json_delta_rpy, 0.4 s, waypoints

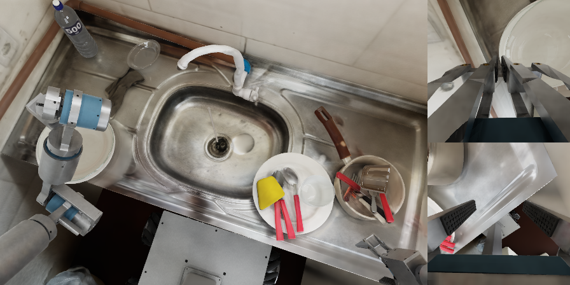R 339 -403 60, 1 0 -100, -68 -73 -1, 93. L 431 526 137, 5 53 -85, -35 -78 -51, 7. Camera 307 18 912, 25 8 -96, 30 -96 0

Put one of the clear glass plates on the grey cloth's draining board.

{"right": {"position": {"x": 1.0, "y": -2.0, "z": 1.0}, "rotation": {"roll": 0.0, "pitch": -0.1, "yaw": 0.0}}, "left": {"position": {"x": -40.5, "y": -77.0, "z": -32.0}, "rotation": {"roll": 20.5, "pitch": -1.8, "yaw": -3.5}, "grip": 0.06}}
